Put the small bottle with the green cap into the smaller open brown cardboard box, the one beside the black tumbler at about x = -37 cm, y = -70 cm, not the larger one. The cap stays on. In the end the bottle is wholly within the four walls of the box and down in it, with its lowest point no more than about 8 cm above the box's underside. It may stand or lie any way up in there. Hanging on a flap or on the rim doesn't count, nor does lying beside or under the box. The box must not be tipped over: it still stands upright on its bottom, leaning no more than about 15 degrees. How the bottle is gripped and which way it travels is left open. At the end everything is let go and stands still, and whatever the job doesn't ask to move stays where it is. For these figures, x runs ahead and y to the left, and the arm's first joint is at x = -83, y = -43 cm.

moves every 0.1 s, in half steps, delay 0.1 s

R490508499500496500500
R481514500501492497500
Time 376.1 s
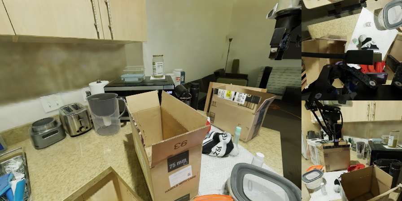C522 R627510382490599492418487444087e691439282

R457540499502474496492
R436564500503458493492
R427588501504440488491
R431602504505430485500
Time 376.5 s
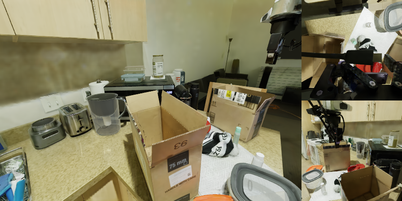C522 R622515381492599491425488434078e689438284

R440606507505422482493
R452604510505418482495
R462602510505418482493
R467598512508416483500
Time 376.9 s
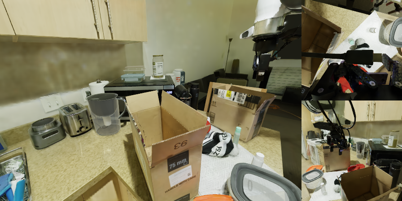C522 R611533380503600492458494409070e681436294

R470598509508416483495
R472598508506416484500
R474604507506416484493
R475608509506416484495
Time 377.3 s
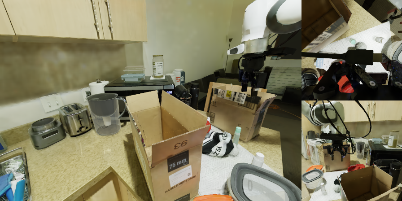C522 R608546381512599497493498400064e674435299

R477624508506416484493
R477636508506418484500
R483638506504438488493
R487632506502456489500
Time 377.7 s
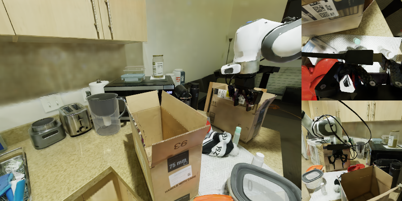C522 R604564381518598507532501405055e665436306

R491602508501474494494
R492572510502484496500
R492538510502490499500
R494514509502494499500
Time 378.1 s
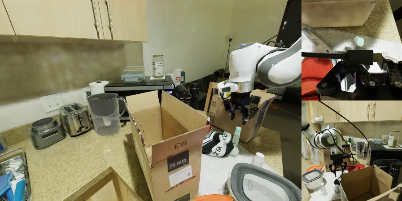C522 R603580381520598509543499410049e655438313

R494500509
R494494509
R494494509
R494494509
R494494509
